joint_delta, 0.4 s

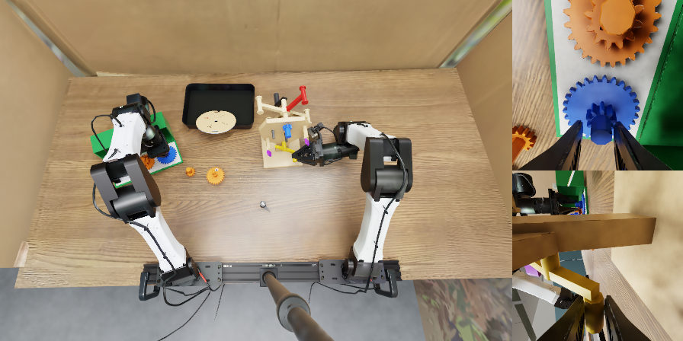R joints -2 134 84 -64 -76 -24, 367 -95 64, -7 97 -23, 1 -23 -97, 15. L joints 16 125 99 -64 0 -102, 401 364 51, -1 0 -100, 90 44 -1, 26. Camera 33 34 893, 33 1 -94, -1 -100 -1

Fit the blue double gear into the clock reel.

R500500500500500500485 L500500500506499500477
